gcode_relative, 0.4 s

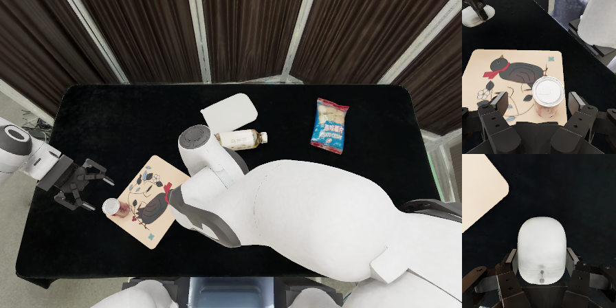R 331 59 70, -17 -9 -98, 40 -92 1, 57. L 307 400 126, -33 -61 -72, -88 48 -1, 76. Camera 173 0 857, 36 2 -93, 4 -100 -1

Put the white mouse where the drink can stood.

T1 G91 G1 X-89.5 Y-55.7 Z-4.8 A-0.1 B0.8 C-25.4 S16.9
T2 G91 G1 X19.1 Y-76.0 Z-1.6 A0.5 B-0.4 C-4.2 S69.6
